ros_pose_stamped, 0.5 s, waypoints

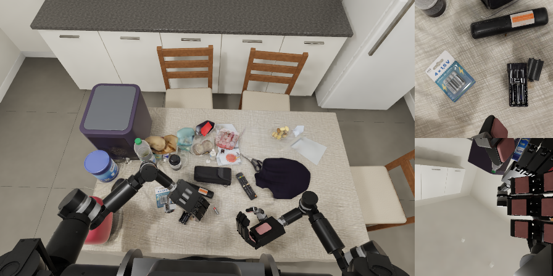R 299 -191 206, 39 83 -41, -47 56 68, 44, tips -25 92 159, -30 137 165, -37 157 139, -34 178 115. L 329 135 117, -79 19 -58, -32 67 67, 110, tips -30 -93 163, 37 -210 207, 33 -236 182, 33 -254 150. Camera 79 -17 1371, 47 1 -88, 3 -100 0
right_pose: {position: {x: 0.2995, y: -0.1914, z: 0.2063}, orientation: {x: -0.119, y: 0.831, z: 0.454, w: 0.299}}
right_gripper: {position: 0.0443}
right_thumb: {thumb_x: -0.0249, thumb_y: 0.0923, thumb_z: 0.1591}
right_index: {index_x: -0.0298, index_y: 0.1367, index_z: 0.1645}
right_middle: {middle_x: -0.0368, middle_y: 0.1566, middle_z: 0.1392}
right_ring: {ring_x: -0.0336, ring_y: 0.1779, ring_z: 0.1146}
left_pose: {position: {x: 0.3292, y: 0.1355, z: 0.1169}, orientation: {x: 0.313, y: -0.831, z: -0.258, w: 0.380}}
left_gripper: {position: 0.1104}
left_thumb: {thumb_x: -0.0305, thumb_y: -0.0933, thumb_z: 0.1630}
left_index: {index_x: 0.0373, index_y: -0.2102, index_z: 0.2071}
left_middle: {middle_x: 0.0330, middle_y: -0.2358, middle_z: 0.1818}
left_ring: {ring_x: 0.0330, ring_y: -0.2541, ring_z: 0.1501}

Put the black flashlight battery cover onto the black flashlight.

right_pose: {position: {x: 0.2995, y: -0.1913, z: 0.2062}, orientation: {x: -0.119, y: 0.831, z: 0.454, w: 0.299}}
right_gripper: {position: 0.0435}
right_thumb: {thumb_x: -0.0249, thumb_y: 0.0923, thumb_z: 0.1592}
right_index: {index_x: -0.0297, index_y: 0.1369, index_z: 0.1646}
right_middle: {middle_x: -0.0369, middle_y: 0.1565, middle_z: 0.1392}
left_pose: {position: {x: 0.3295, y: 0.1378, z: 0.1150}, orientation: {x: 0.311, y: -0.835, z: -0.266, w: 0.367}}
left_middle: {middle_x: 0.0338, middle_y: -0.2362, middle_z: 0.1820}
left_ring: {ring_x: 0.0329, ring_y: -0.2541, ring_z: 0.1500}
